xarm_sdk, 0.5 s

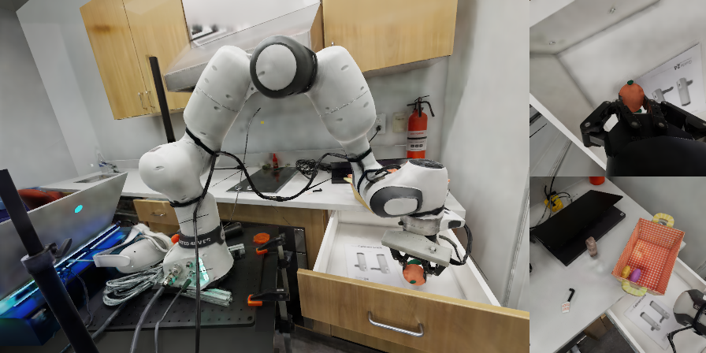R 598 10 78, 4 10 -99, -74 67 4, 45. Camera 268 -541 573, -11 96 -27, 99 8 -13
arm.set_servo_cartesian([597.8, 10.2, 78.3, 177.7, 6.0, -132.5])
arm.set_gripper_position(435)

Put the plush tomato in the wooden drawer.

arm.set_servo_cartesian([602.4, 9.2, 71.5, 178.1, 5.4, -131.1])
arm.set_gripper_position(45)
